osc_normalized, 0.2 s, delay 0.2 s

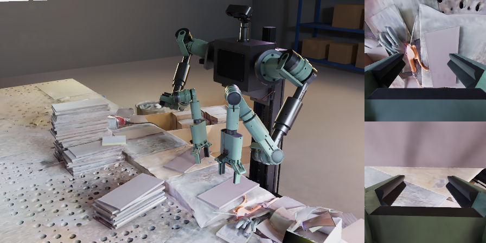R 269 95 72, -7 16 -98, -92 -39 0, 75. L 408 444 169, 1 -1 -100, -1 -100 1, 75. Camera 1331 1474 908, -53 -78 -34, -83 56 0

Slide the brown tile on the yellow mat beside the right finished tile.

[0.010, -0.003, -0.009, 0.000, 0.000, 0.000, -0.99, 0.000, 0.000, 0.000, 0.000, 0.000, 0.000, -1.00]
